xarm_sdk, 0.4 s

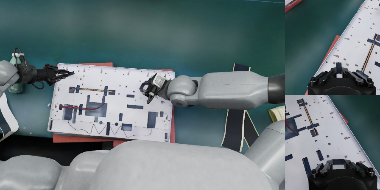R 371 23 128, 23 47 -85, 93 -37 4, 30. L 402 367 127, 35 -54 -77, -87 -49 -5, 14. Camera 115 -2 1073, 22 2 -97, 9 -100 0
right.set_servo_cartesian([370.8, 23.0, 127.7, 177.1, -31.3, 69.8])
right.set_gripper_position(284)
left.set_servo_cartesian([401.7, 366.5, 126.9, -176.3, -39.5, -63.1])
left.set_gripper_position(134)

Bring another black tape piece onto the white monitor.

right.set_servo_cartesian([383.6, 60.3, 118.8, 176.0, -31.5, 68.8])
right.set_gripper_position(0)
left.set_servo_cartesian([403.8, 389.7, 111.3, -176.7, -39.6, -63.5])
left.set_gripper_position(0)
